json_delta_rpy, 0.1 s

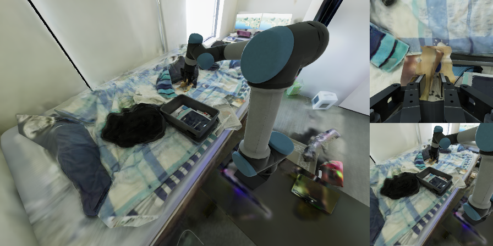R 651 -66 267, 25 2 -97, -96 -8 -25, 22. Camera 63 505 769, 48 -44 -76, -70 -71 -4

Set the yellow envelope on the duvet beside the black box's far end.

{"arm": {"position": {"x": -0.1, "y": 2.7, "z": -1.9}, "grip": 0.00}}
